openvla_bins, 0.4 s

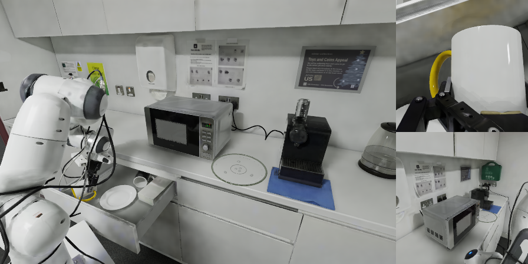R -585 295 1012, -33 94 2, -71 -27 65, 81. Camera 580, -1 -91 -42

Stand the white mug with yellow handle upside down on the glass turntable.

176 78 113 150 120 138 119
